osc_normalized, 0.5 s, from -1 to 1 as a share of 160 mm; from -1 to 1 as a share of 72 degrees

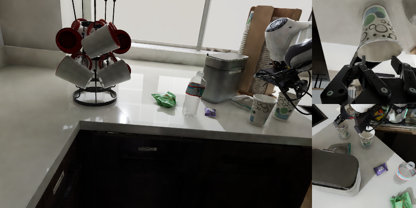R 292 -379 127, -28 -60 -75, 90 -43 0, 58. Camera 150 646 385, 61 -67 -41, -70 -70 11

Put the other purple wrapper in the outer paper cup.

[-0.007, 0.016, 0.138, 0.005, 0.001, 0.000, -0.31]
